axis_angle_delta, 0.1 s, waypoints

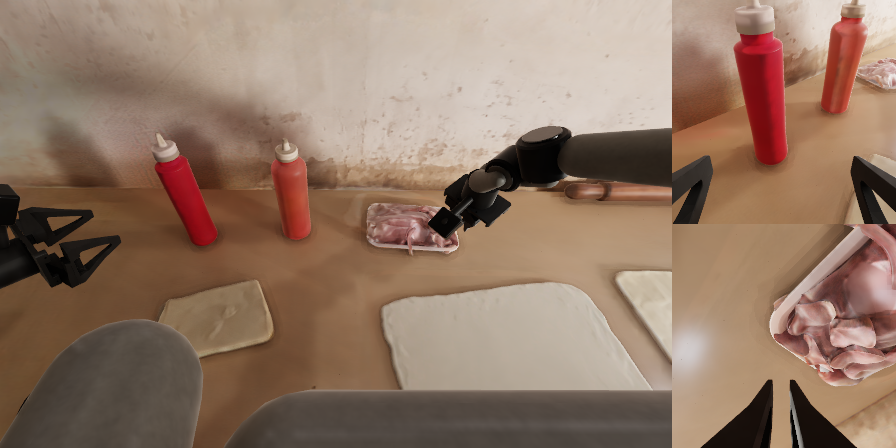R 538 -201 83, 18 -7 -98, 77 63 9, 10. L 431 446 184, 77 -60 -21, -62 -79 -1, 89. Base. Camera 65 61 573, 70 0 -72, 0 -100 0

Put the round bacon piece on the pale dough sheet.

right position: 2.1 1.5 0.5; rotation: 0.06 -0.31 0.95 3.3; gripper: 4.4
left position: 0.0 0.1 0.0; rotation: 0.62 0.77 0.14 0.2; gripper: 8.9
base: 0.0 0.0 0.1
